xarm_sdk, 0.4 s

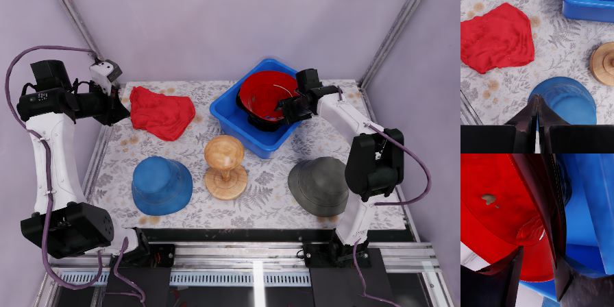R 466 -152 140, 50 17 -85, -81 -27 -53, 34. L 339 321 313, 66 -48 -58, -58 -81 1, 0. Camera -123 12 859, 51 2 -86, 0 -100 -2
right.set_servo_cartesian([466.0, -152.1, 139.7, -148.2, 0.5, -71.4])
right.set_gripper_position(315)
left.set_servo_cartesian([339.3, 321.2, 313.4, 178.7, -54.4, -34.4])
left.set_gripper_position(0)

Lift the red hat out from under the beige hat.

right.set_servo_cartesian([460.3, -155.2, 136.5, -149.7, 0.5, -71.4])
right.set_gripper_position(323)
left.set_servo_cartesian([339.3, 321.2, 313.5, 178.7, -54.4, -34.4])
